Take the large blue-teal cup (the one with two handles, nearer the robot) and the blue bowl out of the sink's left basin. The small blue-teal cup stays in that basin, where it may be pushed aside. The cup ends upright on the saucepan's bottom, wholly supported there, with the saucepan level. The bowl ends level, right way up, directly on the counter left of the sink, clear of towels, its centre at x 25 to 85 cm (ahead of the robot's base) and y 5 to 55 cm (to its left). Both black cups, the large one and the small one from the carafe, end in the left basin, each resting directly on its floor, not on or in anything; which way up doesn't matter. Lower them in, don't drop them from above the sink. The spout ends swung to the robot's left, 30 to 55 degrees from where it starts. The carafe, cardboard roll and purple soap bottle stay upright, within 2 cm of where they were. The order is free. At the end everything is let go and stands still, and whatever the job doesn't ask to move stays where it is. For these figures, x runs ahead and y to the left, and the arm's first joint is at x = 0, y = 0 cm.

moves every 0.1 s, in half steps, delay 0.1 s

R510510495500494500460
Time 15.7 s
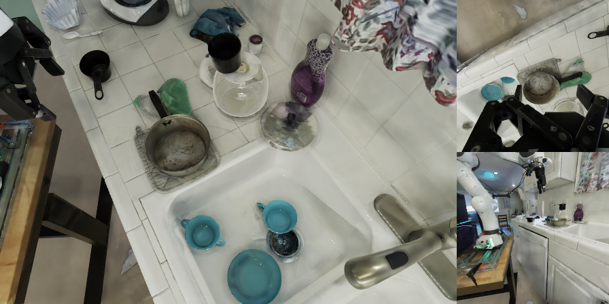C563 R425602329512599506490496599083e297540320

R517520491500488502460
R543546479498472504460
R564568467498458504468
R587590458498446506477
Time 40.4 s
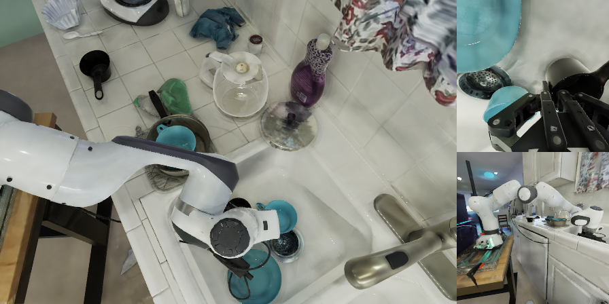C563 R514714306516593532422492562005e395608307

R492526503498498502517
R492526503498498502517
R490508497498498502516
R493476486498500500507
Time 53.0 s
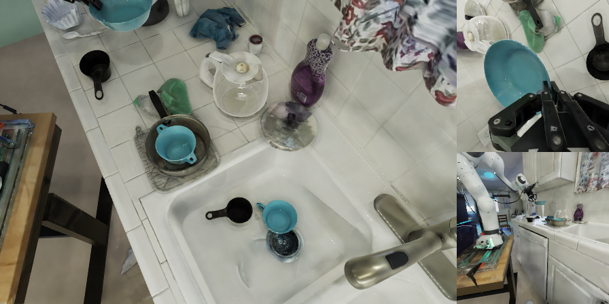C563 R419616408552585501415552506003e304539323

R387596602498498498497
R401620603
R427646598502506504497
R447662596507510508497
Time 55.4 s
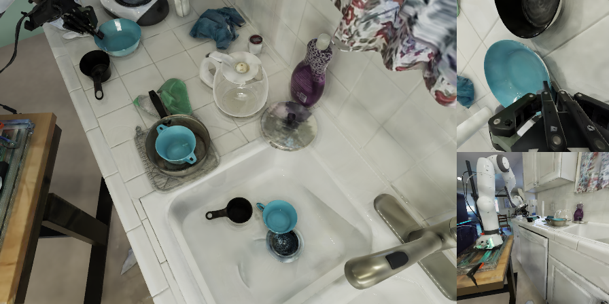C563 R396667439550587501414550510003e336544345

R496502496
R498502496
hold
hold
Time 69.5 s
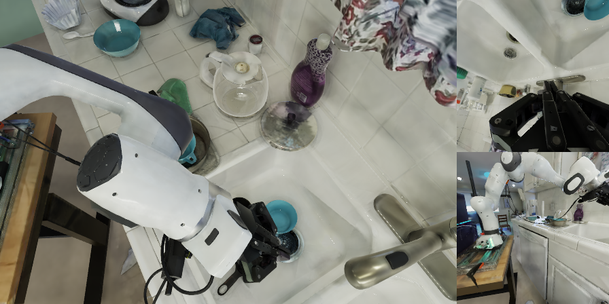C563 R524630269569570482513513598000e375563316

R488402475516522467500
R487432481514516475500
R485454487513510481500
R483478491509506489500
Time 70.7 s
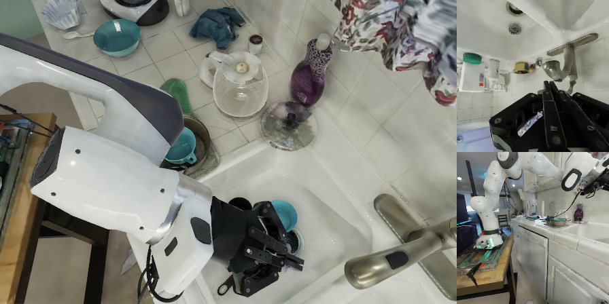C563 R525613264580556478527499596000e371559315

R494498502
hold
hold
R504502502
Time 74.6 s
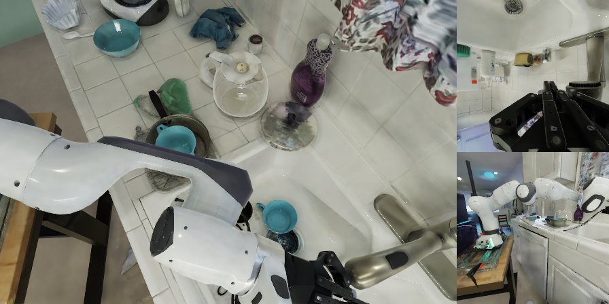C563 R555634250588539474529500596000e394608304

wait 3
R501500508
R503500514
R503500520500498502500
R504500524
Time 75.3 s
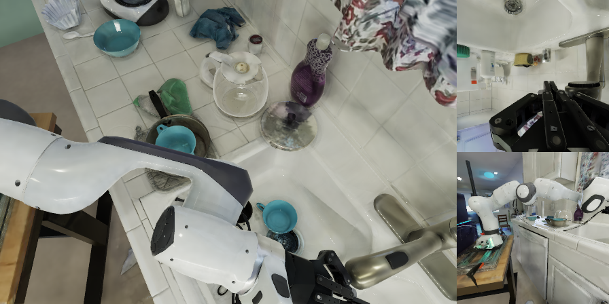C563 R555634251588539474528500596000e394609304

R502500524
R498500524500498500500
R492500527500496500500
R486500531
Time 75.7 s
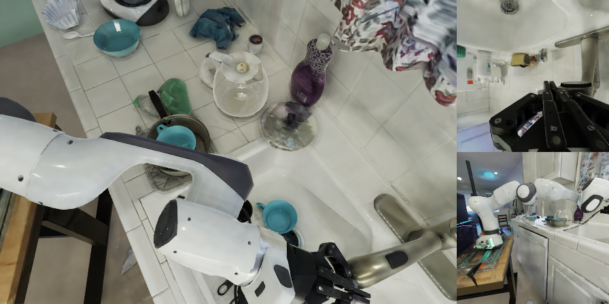C563 R556634254589539475527500596000e395608305

R481500541
R478500550498494504500
R473500564498492504500
R469498574498490504500
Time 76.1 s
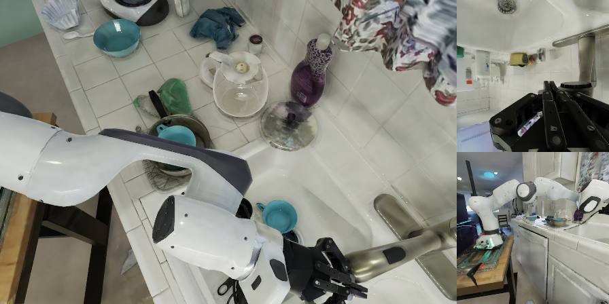C563 R555634257589538475527499596000e394605306

R470498586498488504500
R469498593498488506500
R473498602498486506500
R478498610496486506500
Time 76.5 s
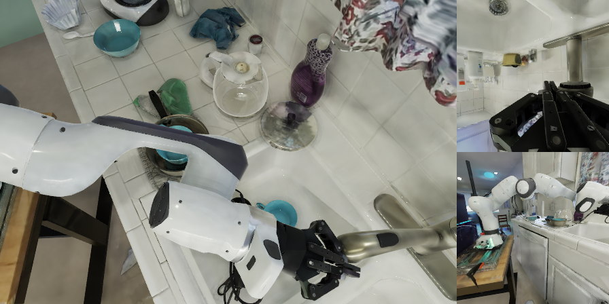C563 R554634265590538479524498597000e393599307

R486498615496486504500
R495498619496486504500
R503496618496484502500
R508496614496486502500
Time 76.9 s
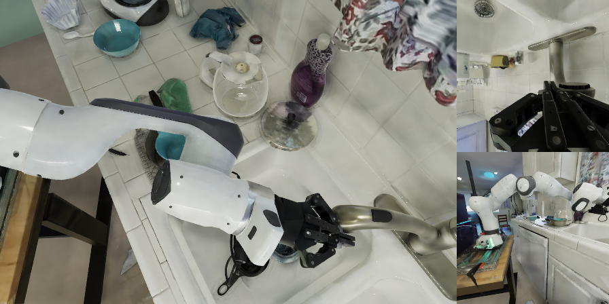C563 R555634278591539484518498598000e393595311

R509496594496488502500
R508496578496490502500
R489490547496494502500
R470482524
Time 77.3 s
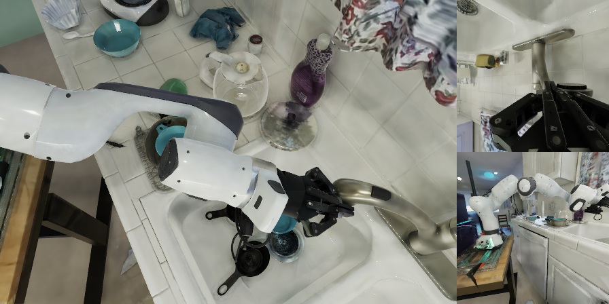C563 R556634291591539488513499599000e393594314

R432458509
R396436507
R377424513496496502540
R367418524494494506540
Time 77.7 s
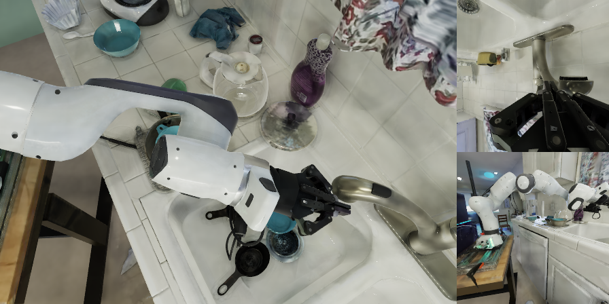C563 R552629289592537487515497599001e390588313

R380436533494492506540
R394454538493492509540
R418478536492494507539
R438494531492494507530
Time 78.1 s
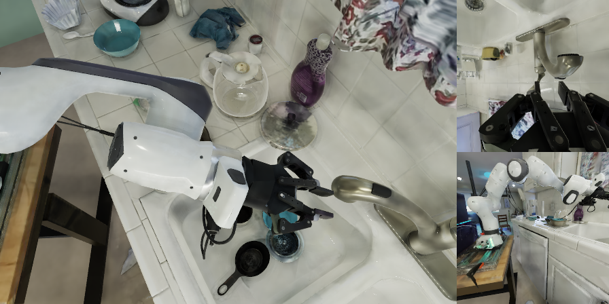C563 R541619289592538489514496599035e381573309

R454500527492496505521
R464500525492496503512
R470496522492496501500
R474494522494496500500
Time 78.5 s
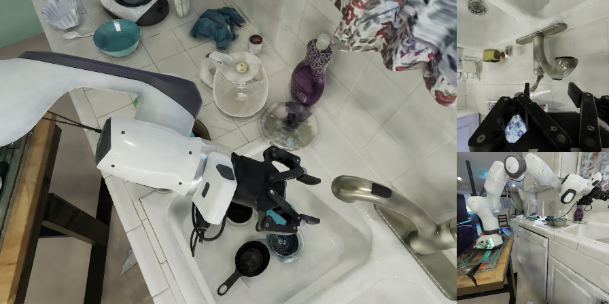C563 R538619290591539489513497599060e378569309

R477498520494496502500
R481504515496496502500
R486510507
R492512503
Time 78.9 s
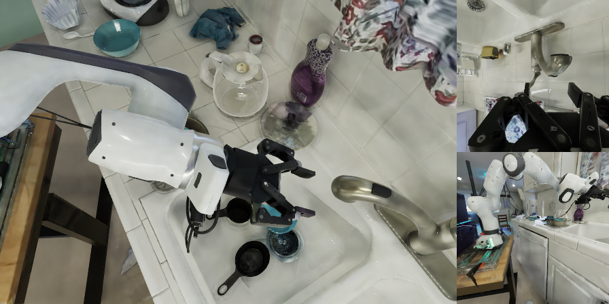C563 R535617293592539489512500599060e376566309

R498510498
R504506498
R506500500
R506498500
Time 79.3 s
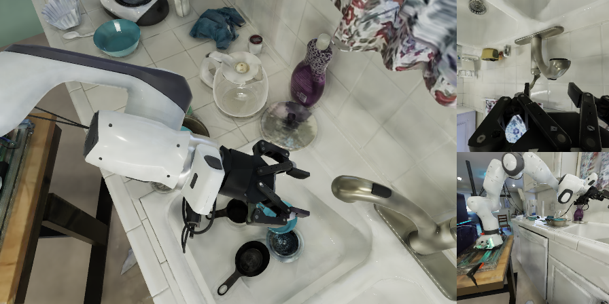C563 R534619293591540490511500599060e376566308

R506498500
R506498500
R506498500
R506498500
R506498500
R506498500
R506500500
R506502500
R506502500
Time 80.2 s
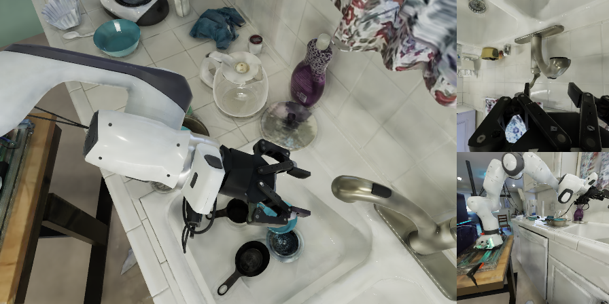C563 R534618293591539490511500599060e376566308

R504504500
R504504500
hold
hold
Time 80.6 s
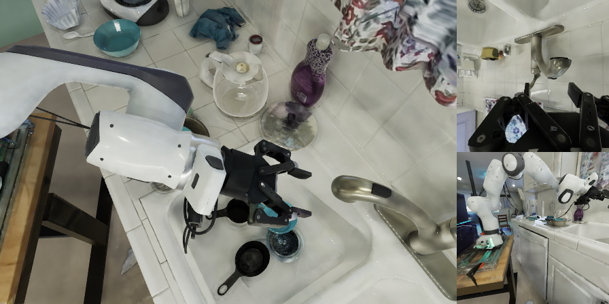C563 R534619293591539490511500599060e376566308

hold
hold
hold
hold
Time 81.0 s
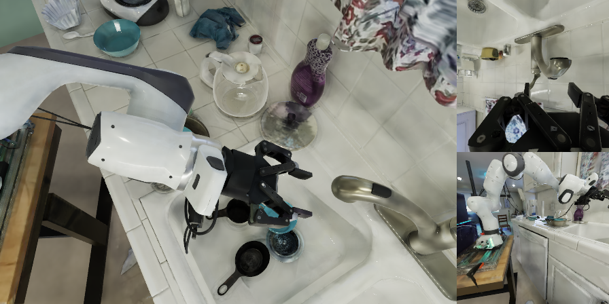C563 R535619293592539490511500599060e376566308

hold
hold
hold
hold
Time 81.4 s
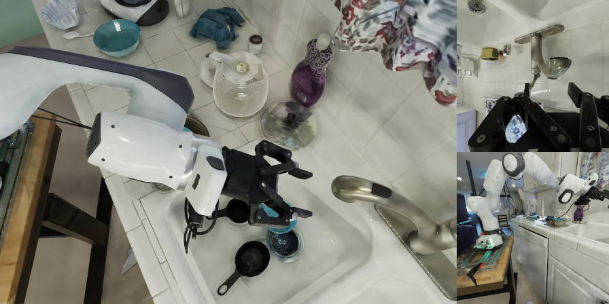C563 R535619293592539490511500599060e376566308

hold
hold
hold
hold
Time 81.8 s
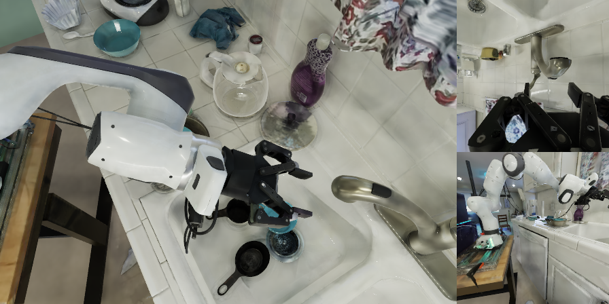C563 R535619293592539490511500599060e376566308

hold
hold
hold
hold
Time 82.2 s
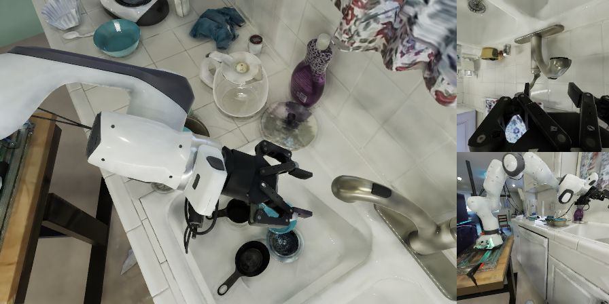C563 R535619293592539490511500599060e376566308

done
